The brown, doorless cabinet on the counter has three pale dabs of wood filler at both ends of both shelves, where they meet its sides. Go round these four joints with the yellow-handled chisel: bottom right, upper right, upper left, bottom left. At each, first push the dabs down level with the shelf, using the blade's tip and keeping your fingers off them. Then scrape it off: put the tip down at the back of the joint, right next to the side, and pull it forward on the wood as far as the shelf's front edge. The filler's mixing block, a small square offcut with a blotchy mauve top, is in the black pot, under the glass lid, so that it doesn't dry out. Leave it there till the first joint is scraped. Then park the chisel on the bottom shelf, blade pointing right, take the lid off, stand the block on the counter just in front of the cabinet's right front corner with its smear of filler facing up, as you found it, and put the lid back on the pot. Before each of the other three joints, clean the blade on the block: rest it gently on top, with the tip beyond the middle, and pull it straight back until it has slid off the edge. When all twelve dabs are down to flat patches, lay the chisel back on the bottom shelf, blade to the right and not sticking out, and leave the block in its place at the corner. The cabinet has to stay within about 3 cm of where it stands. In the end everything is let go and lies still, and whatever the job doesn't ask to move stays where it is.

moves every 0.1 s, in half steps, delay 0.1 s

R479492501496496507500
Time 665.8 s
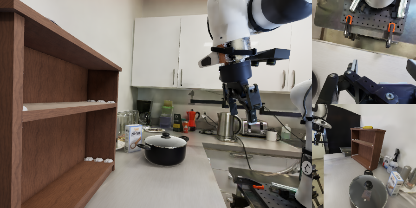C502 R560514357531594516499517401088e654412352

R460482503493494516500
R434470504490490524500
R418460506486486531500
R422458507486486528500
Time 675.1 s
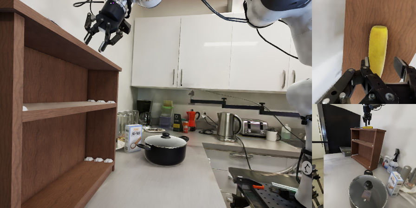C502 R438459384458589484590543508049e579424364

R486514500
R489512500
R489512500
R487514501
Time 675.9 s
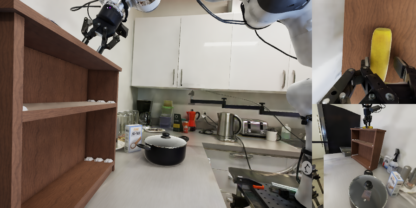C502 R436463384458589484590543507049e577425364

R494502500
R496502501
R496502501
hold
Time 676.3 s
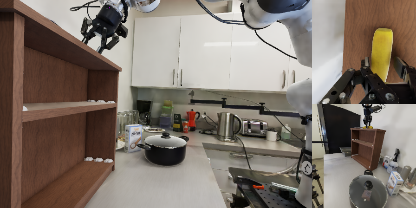C502 R435463384457589484590544507049e577425363

hold
R504502499
R506500497
R507500499
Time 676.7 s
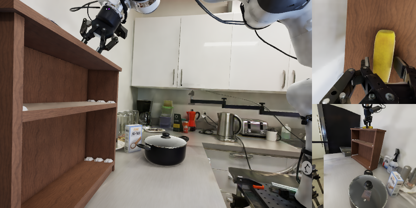C502 R434464384456589485589545507049e577425363

R507500499
R506500497
R506500497
R504500499
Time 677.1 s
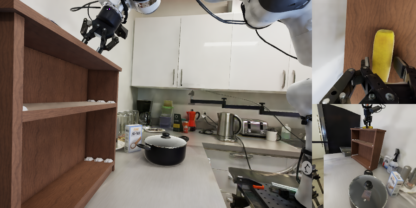C502 R435464384456588484589545507049e577424363

hold
hold
hold
hold
R501500499500502500460
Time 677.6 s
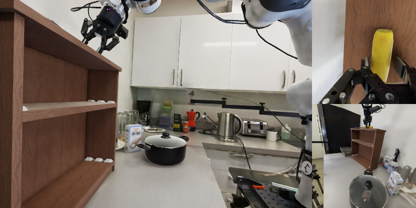C502 R435464384456588484589545507049e578424363

R501500499500502500460
R500500500500502500460
R500498500500502500465
R499500501500502500466
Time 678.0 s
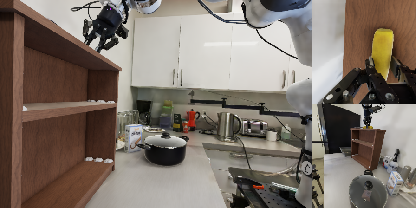C502 R435464384456588484589545507035e578424363

R499500501500502500466
R499500501500502500466
hold
hold
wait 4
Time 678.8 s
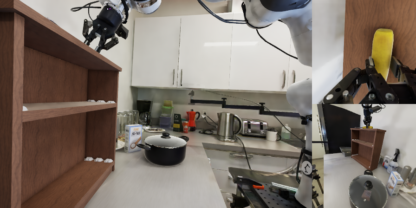C502 R435464384456588484589545506035e578424363

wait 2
R510482501
R518464501
R540454503
R561446501500502497490
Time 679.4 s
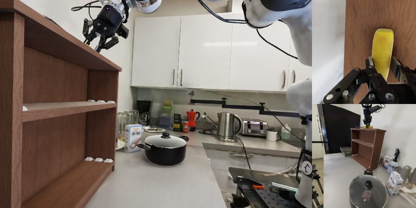C502 R436462384455588484589546506035e580423363

R586458499500506494490
R605470494499510493490
R613482492499510493490
R616490489497510494490
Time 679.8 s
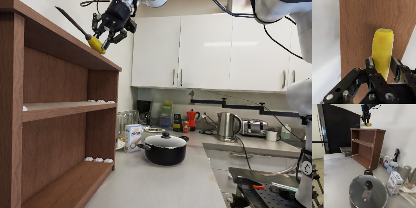C502 R447457384457589487590543501035e589417363

R615492490499512496490
R616492492497512497490
R586490493499508499490
R583496493499510499490
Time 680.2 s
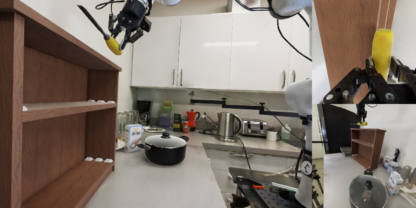C502 R462458383460591488592540495035e603411364

R583504493499512499490
R591512494500516497490
R589526493500518497490
R583538493500520497490
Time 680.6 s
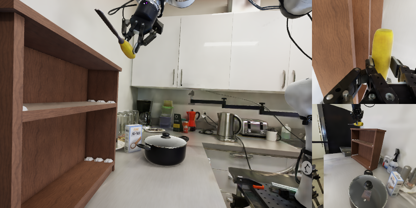C502 R472461383463592489593536489035e613409365

R576548494500520497490
R561560499500522497490
R548566503501522499490
R538570507501522499490
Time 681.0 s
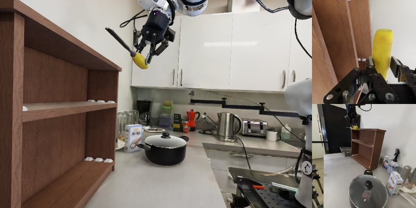C502 R484473381466594491592531478035e623408367

R524544510501516501490
R520542511503516500490
R518544516503518500490
R518554516503520500490
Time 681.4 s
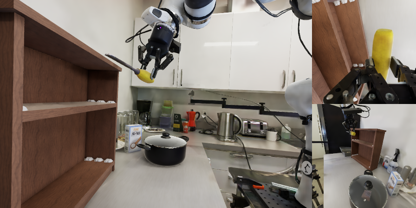C502 R488484380468595493591528471035e625408367

R513536516503514500490
R513540516503514500490
R508544517503516500490
R507558518503518500490
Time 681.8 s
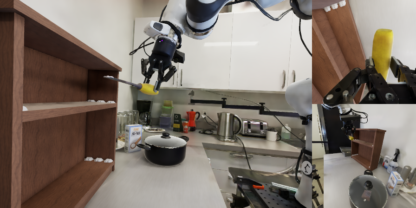C502 R492496380471595494589525463035e625408366

R501540518504514501490
R497546520506512500490
R494552520506514500490
R493566521504516499490
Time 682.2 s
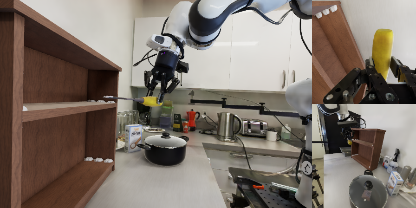C502 R495505380472596495587523457035e624408366

R490548521504512499490
R486552523504510499490
R483556523503512500490
R483566523503512500490
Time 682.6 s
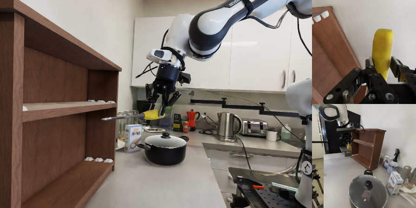C502 R497517380475597497585521452035e620408366

R480548520503510500490
R479554518501510501490
R475558517501510501490
R475570517500512500490
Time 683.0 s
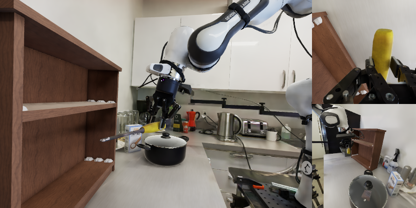C502 R498527381476597499584520449035e614409365

R475552517500510500490
R472558517501510501490
R469562514500510503490
R469574514500510503490
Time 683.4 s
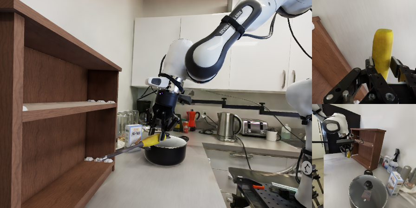C502 R498539381477597500581519445035e606410364

R470556516499506501490
R469562517500506500490
R467566518
R465576518501504501490
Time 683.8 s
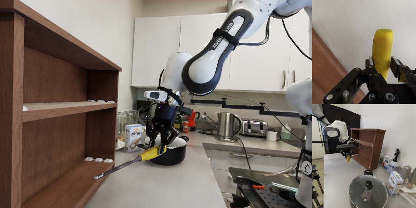C502 R499550381479598500579517441035e597413363

R463558517
R463566517500504500490
R458570517
R455580517499504501490
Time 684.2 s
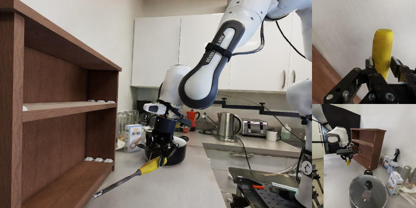C502 R499560381480598501577516439035e590417362

R456562518
R456564516499504501490
R456560516
R456558513497502503490
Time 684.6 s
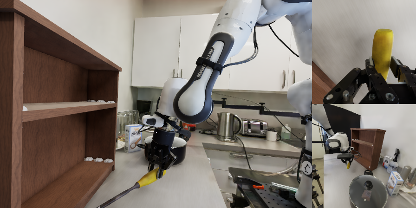C502 R499571381482598502576515436035e580422362

R459544513
R459538513
R459532513
R459528510
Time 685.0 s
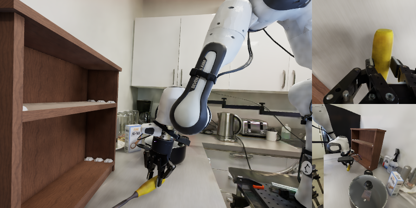C502 R499578381482598502575515436035e575426363

R462522510
R462520510
R462518510
R462518510
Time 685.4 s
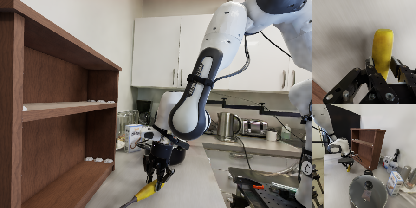C502 R498581382482598502575515436035e572429364

R465520510
R465520510
R465516510
R465510510
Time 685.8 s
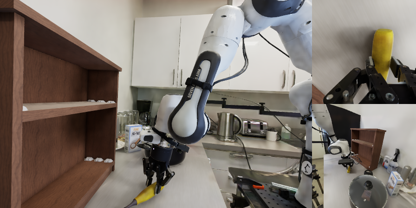C502 R498584382482598502575515436035e571430365

R465504510
R463502508
R465502510
R469502508
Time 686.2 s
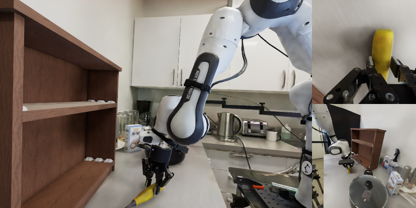C502 R497584382481598501575515436035e570431366

R480504506
R490504501
R500502497
R504502496
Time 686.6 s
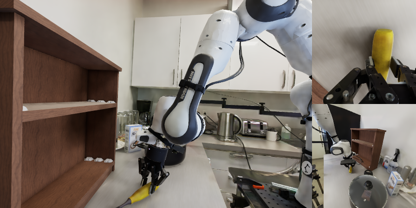C502 R493584383480598501575516436035e569432367

R504502496
R504502496
R504502496501502499524
R504502496501502499524
R504502496500502497524
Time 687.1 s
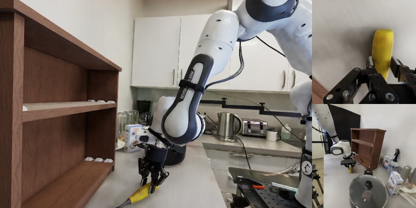C502 R493584383480598501575516436038e569432367

R504500499501502499517
R503498500501502499507
R503496503
R503496503
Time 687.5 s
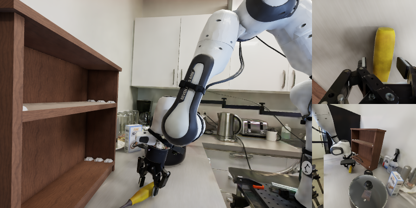C502 R493585382480598501575516436059e569433366

R503498503
R503498503
R503498503
hold
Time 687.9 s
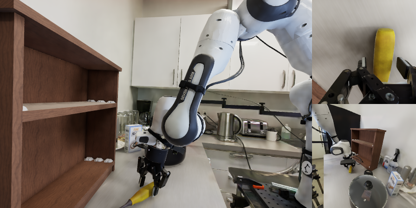C502 R493585383480598502575516436059e569433366

hold
R501500499493500499500
R501502499487500496500
R499506499479498493500
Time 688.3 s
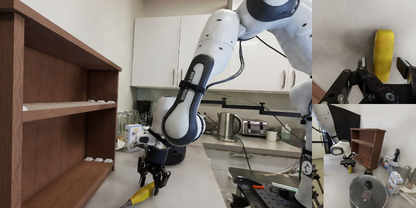C502 R494585383481598501575515435059e569433367

R496506501473498493500
R492506503475496494500
R489508503476496496500
R487508499484496499500
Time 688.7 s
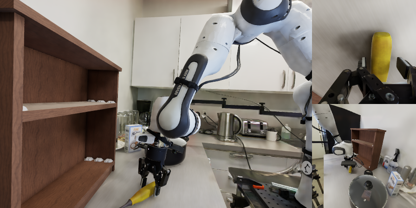C502 R495586383487599490575504434059e570433373

R486508494490496501500
R487510493494498503500
R489508492494498503500
R489508494
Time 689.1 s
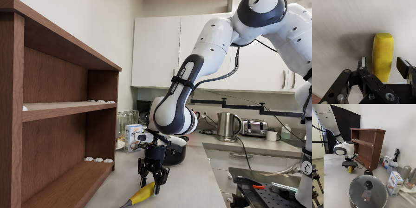C502 R495586383488598486575500434059e570434376

R492506500
R494504503
R497502503
hold
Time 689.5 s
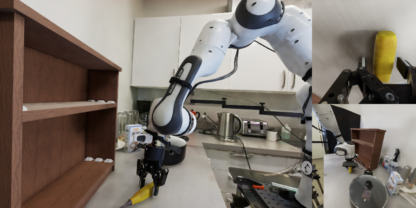C502 R494587383487598484575499434059e569434377

hold
hold
hold
hold
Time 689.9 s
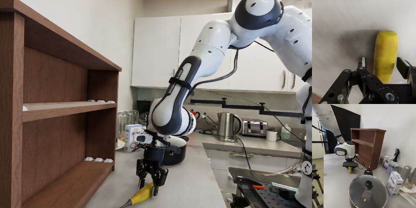C502 R494587382487598484576499435059e569435377

hold
R501498501501500499460
R501498501501500499460
R501498501501500499460
R501498501501500499460
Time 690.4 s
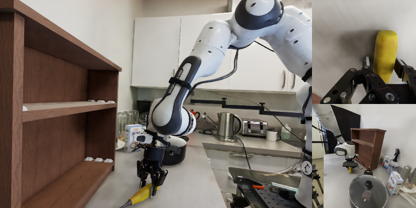C502 R494587382487598484576499435035e569435377

R501498501501500499466
R501498501501500499469
R501498501501500499469
R501498501501500499469
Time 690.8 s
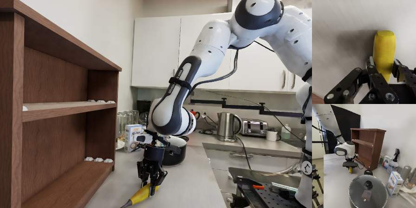C502 R494587382487598484576499435032e569435377

hold
hold
hold
hold
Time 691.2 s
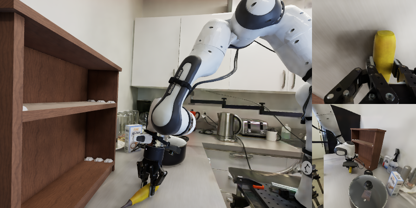C502 R494587382487598484576499435032e569435377

R504478501
R506458503500502500490
R527442510499514499490
R548432517499526499490
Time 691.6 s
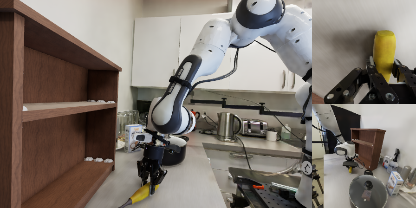C502 R493585383488598484574499433032e571432376

R578426521497538494490
R598424524496546493490
R603424524496552493490
R600424521496554493490
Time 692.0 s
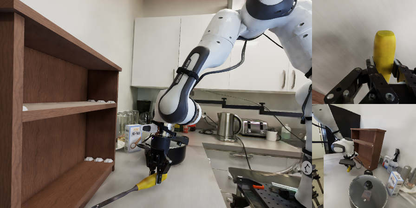C502 R503576389488598486559495419032e579425375

R588428517496554493490
R576434511496554493490
R558440507496554493490
R548446506496554493490
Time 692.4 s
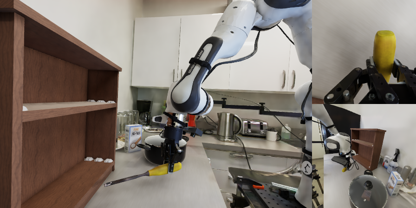C502 R513569393490599487537492407032e588419372

R535452504497554492490
R524456504499552493490
R514460506499552493490
R506462506499552493490
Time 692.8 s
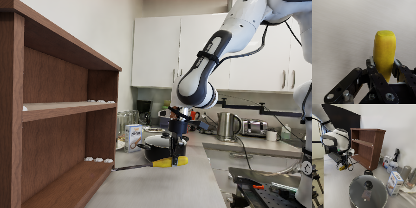C502 R517563395492599488505489401032e595415370

R487470513497550494490
R472478520497548494490
R445492530499536496490
R428506535500524497490
